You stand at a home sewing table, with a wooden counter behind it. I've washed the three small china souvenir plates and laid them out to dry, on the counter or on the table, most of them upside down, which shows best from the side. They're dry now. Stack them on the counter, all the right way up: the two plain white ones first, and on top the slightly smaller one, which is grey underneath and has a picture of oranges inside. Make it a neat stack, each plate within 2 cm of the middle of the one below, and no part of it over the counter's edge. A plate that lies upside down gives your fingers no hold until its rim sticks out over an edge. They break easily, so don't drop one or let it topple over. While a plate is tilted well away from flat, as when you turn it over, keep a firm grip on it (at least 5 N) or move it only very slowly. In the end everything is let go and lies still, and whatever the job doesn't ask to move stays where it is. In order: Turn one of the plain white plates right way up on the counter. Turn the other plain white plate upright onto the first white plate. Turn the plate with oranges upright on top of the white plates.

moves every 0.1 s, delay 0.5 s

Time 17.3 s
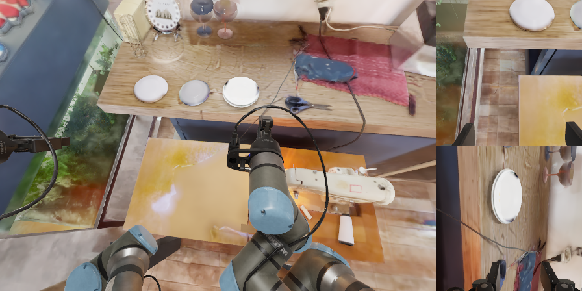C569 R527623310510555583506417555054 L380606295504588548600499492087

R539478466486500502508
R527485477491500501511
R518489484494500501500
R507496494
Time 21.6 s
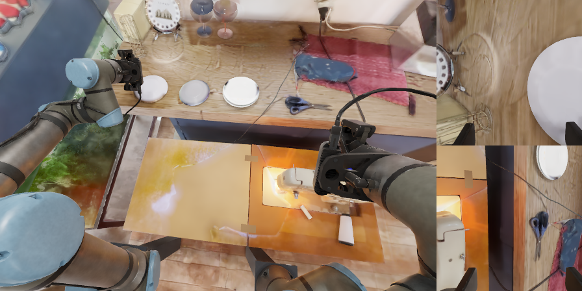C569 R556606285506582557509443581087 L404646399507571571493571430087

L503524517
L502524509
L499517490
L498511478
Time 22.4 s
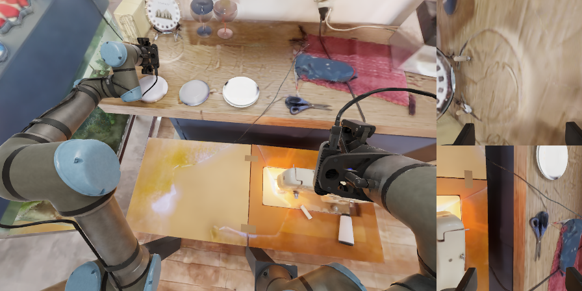C569 R556606285506582557509443581087 L409660425507571570493571430087

L496498463
L496499463
L497500472
L497501479
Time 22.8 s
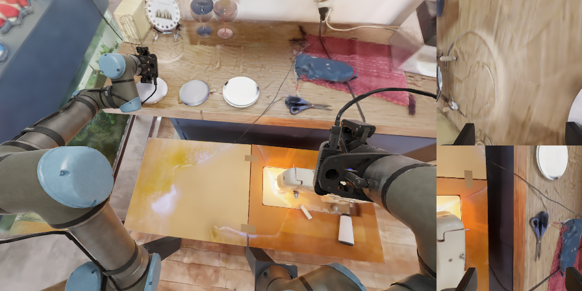C569 R556606285506582557509443581087 L408660413507571570493571430087

L500500500
L500500500
L502499511
L501500503
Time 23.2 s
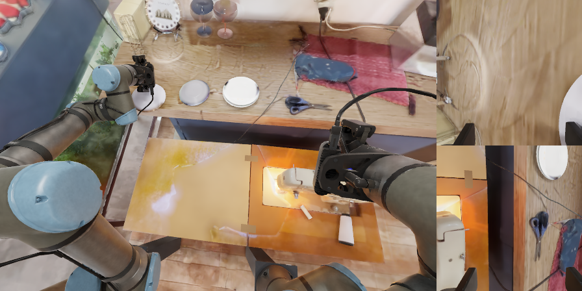C569 R556606285506582557509443581087 L407660400507571571493571430087

hold
hold
hold
hold
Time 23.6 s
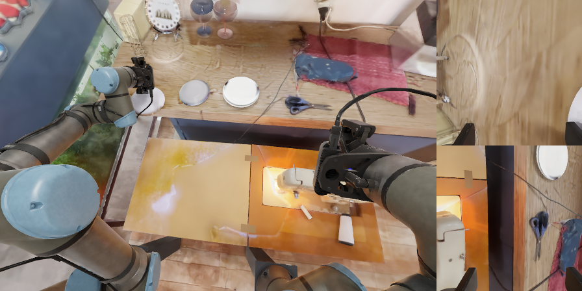C569 R556606285506582557509443581087 L407659401507571570493571430087

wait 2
L500491498500500500474
L499483496500500500474
L498471486502500500476
L497465477504500500492
L495476455508500499500
L494489441511500499500
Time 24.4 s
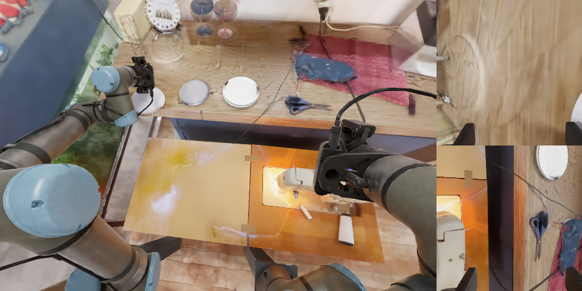C569 R556606285506582557509443581087 L407660401507571570493571429087

L492501429514500498507
L492502428514500499507
L492504427515500498510
L492504428514501499500
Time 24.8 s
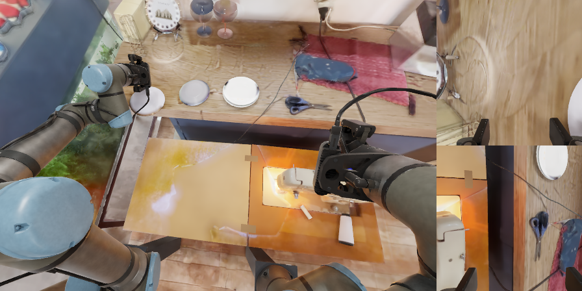C569 R556606285506582557509443581087 L406649393507568573493573432062

L493510437517501498500
L494516447519500499500
L497528464522500498492
L497534475523500498492
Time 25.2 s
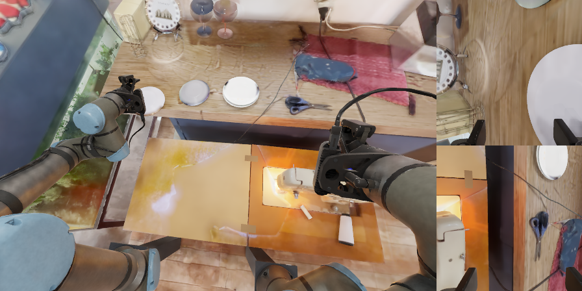C569 R556606285506582557509443581087 L404651367508554584495584446069

L498531486519500497490
L499523491514500498500
L500511496506500499500
L500505499
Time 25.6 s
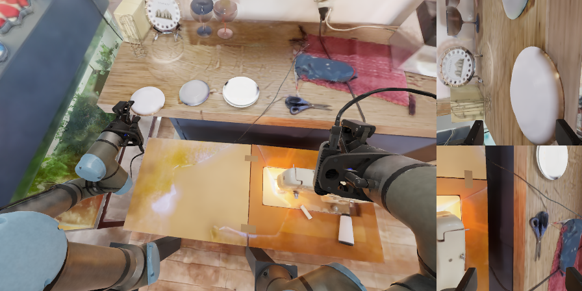C569 R556606285506582557509443581087 L401656348509533594496594467072

hold
hold
hold
hold
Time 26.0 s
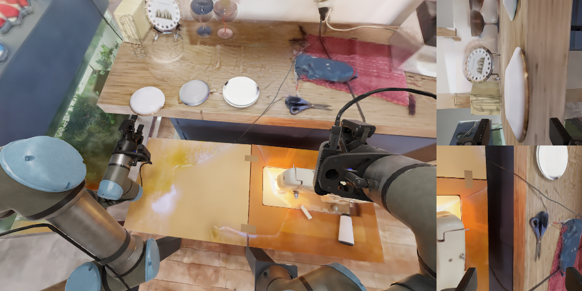C569 R556606285506582557509443581087 L401665344510514599499599486062

hold
hold
hold
L500500504
L501501507
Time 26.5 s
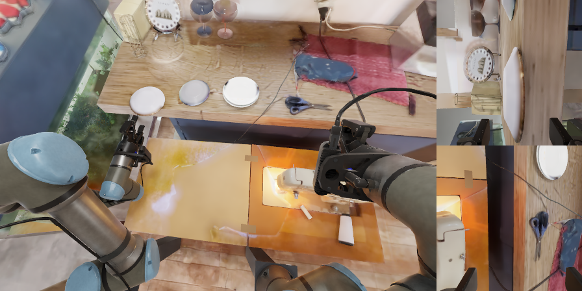C569 R556606285506582557509443581087 L401665344510514598499599486062

L502502516500500500490
L502503522500500500490
L502504528500500500482
L502504527500500500492
L503505523500500500482
L502504518500500500490
L501503509500500500460
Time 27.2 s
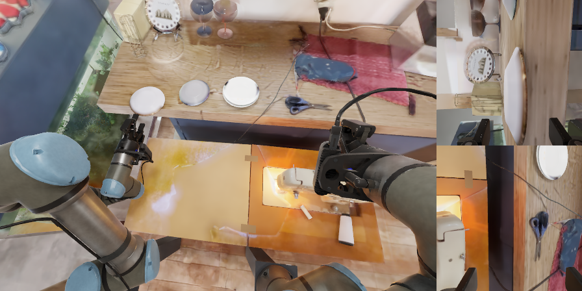C569 R556606285506582557509443581087 L401665348510514599499599486052

L500502504500500500466
L500502500500500499468
L500502500500500500484
L500502500499500500485
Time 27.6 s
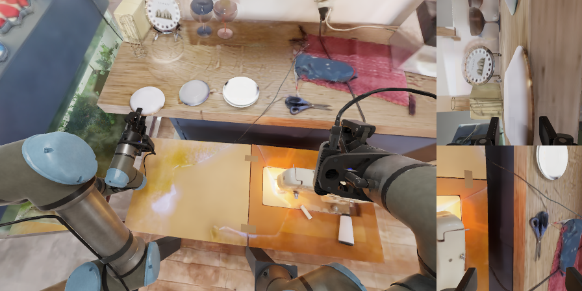C569 R556606285506582557509443581087 L402666357510513599498599487033

L500502501499500500485
hold
hold
hold
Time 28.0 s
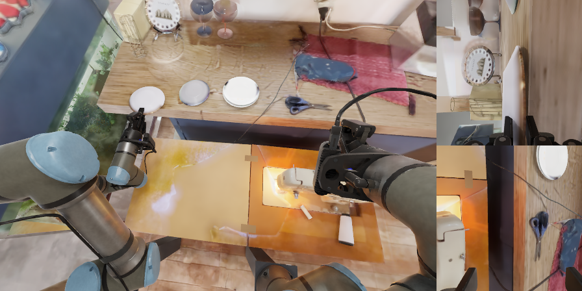C569 R556606285506582557509443581087 L402666358510513599499599487016

hold
hold
hold
hold
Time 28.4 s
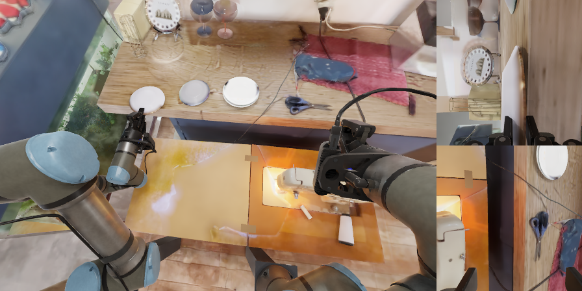C569 R556606285506582557509443581087 L402667358510514599499599486016

hold
L500496500
L500491500
L500478499
L500467499499500500490
L502457499498500499486
L505454499498499497488
L512455498497499491491
L517460498496498486493
L525465498495497478500
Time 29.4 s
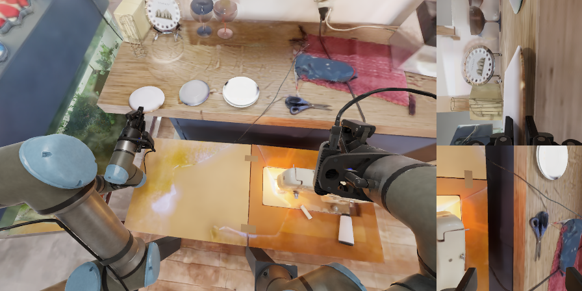C569 R556606285506582557509443581087 L402661358510515598499599485012

L530469499494496474500
L538474498493495468500
L541476498492494466496
L545478498492494463496
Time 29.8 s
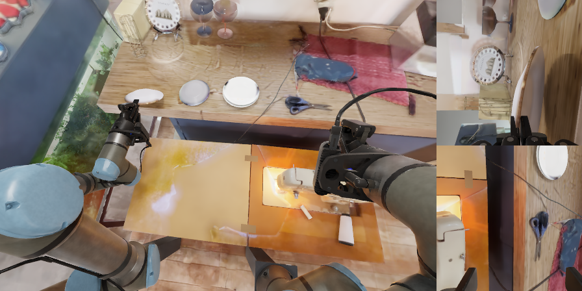C569 R556606285506582557509443581087 L406647358511519598509598480004

L544478498492494462496
L544479498492494462496
L544478497491494462496
L544479498491494463496
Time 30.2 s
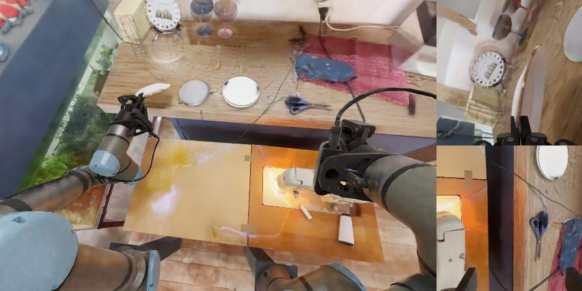C569 R556606285506582557509443581087 L418639357513525596545585472004

L544480498491494463496
L544486498491493463496
L544490497490492463496
L544497497489491464496
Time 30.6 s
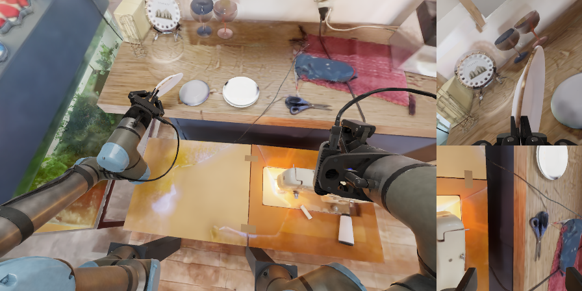C569 R556606285506582557509443581087 L434633356518529594580551469004

L544503498488490465496
L544510499487489465496
L544514499486489465496
L544517498485489465496
